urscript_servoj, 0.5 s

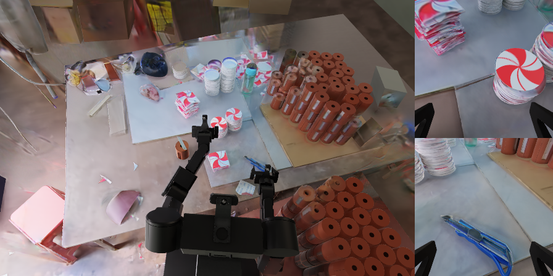R joints 5 6 -1 -106 -6 -1 33, 438 -241 101, 93 -2 -37, -2 -100 0, 99. L joints 39 -2 -29 73 12 30 -56, 634 91 173, 79 1 -61, 3 -100 3, 99. Camera -179 50 1384, 53 2 -85, 6 -100 2
servoj([0.0831, 0.0983, -0.0253, -1.8424, -0.0981, -0.0196, 0.5692]) # right
rq_move(2) # right
servoj([0.6790, -0.0283, -0.5100, 1.2798, 0.2124, 0.5229, -0.9843]) # left
rq_move(2) # left

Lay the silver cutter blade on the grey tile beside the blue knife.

servoj([0.6150, -0.0827, -0.4876, 1.4302, 0.0666, 0.7147, -1.2198]) # left
rq_move(0) # left
